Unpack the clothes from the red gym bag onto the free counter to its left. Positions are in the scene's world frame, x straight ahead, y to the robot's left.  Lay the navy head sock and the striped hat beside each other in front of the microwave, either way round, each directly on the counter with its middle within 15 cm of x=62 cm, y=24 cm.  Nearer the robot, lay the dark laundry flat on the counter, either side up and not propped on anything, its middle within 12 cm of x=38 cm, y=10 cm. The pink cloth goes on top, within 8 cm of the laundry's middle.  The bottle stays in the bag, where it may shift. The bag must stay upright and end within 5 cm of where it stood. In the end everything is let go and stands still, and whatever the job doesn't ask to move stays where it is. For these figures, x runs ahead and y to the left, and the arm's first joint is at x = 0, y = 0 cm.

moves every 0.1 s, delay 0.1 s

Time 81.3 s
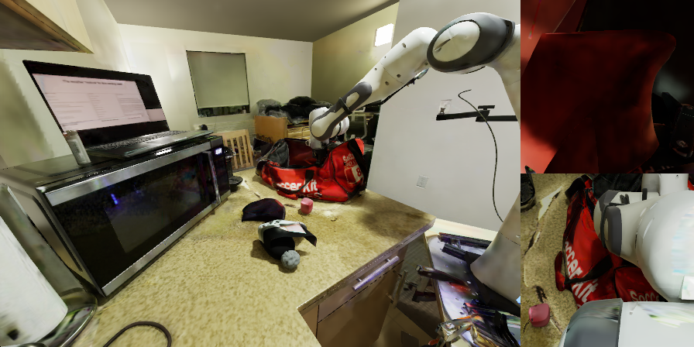C522 R575597460511599492450499413082e628478376

R498473505494503484490
R498475506495503483490
R498476508495503483490
R498476508495503483490
R497475508495503483490
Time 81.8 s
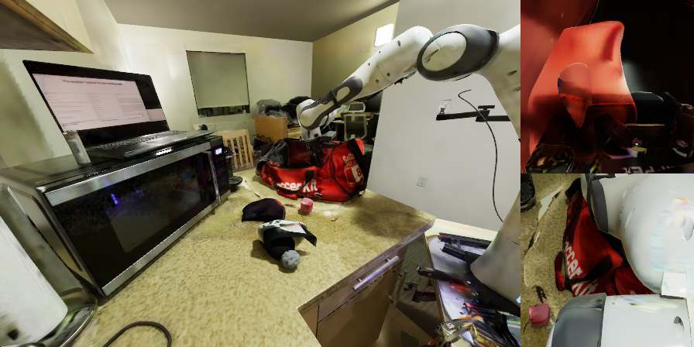C522 R574586459528595484449500414081e622484378

R496474509495503482490
R496472509495502482490
R491471511501501492490
R486471513508500501490
R484469513512500508490
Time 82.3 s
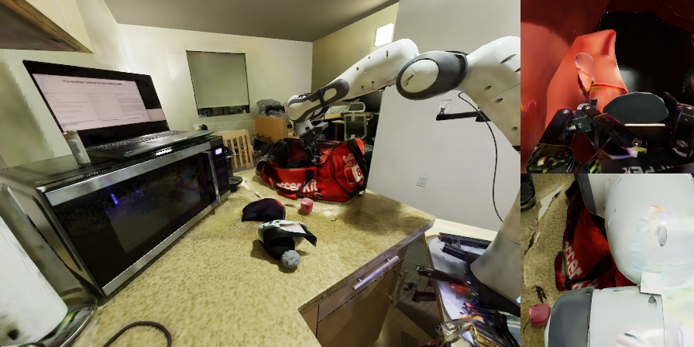C522 R571577461538590480449502414081e617490381

R483466512514500513490
R481465511515499516490
R480467507514499517490
R478471505511499515490
R477475504508499512490
